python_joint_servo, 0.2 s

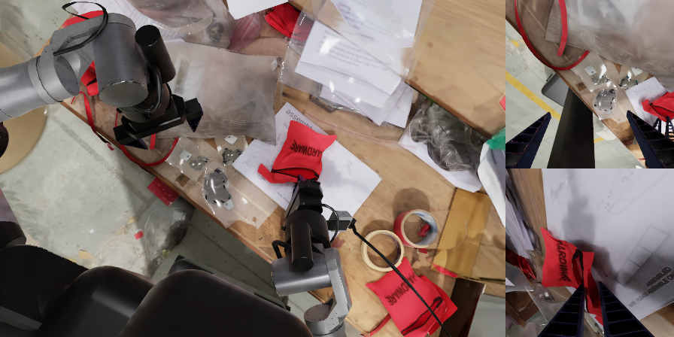R joints -1 -19 36 -123 6 64 36, 349 -59 34, 64 18 -75, -76 -3 -65, 20. L joints -48 70 -35 -113 89 95 -6, 303 231 164, -10 -10 -99, 71 -70 0, 102. Camera 198 -7 984, 14 6 -99, 41 -91 0
right.servo_j([-0.016, -0.329, 0.633, -2.145, 0.098, 1.119, 0.629])
right.gripper.move(0.020)
left.servo_j([-0.845, 1.225, -0.613, -1.970, 1.556, 1.665, -0.108])
left.gripper.move(0.102)

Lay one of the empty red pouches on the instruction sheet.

right.servo_j([-0.018, -0.327, 0.637, -2.141, 0.095, 1.123, 0.629])
right.gripper.move(0.000)
left.gripper.move(0.103)
